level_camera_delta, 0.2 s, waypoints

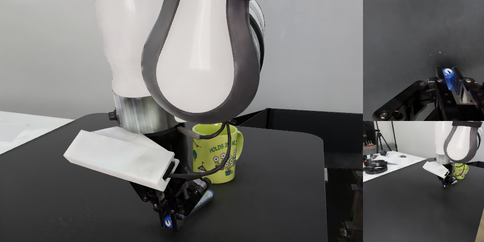R -14 296 480, 11 98 18, -84 0 54, 17. Camera 316, 0 29 96, 100 0 0

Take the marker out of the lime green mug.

R499501500498499500483
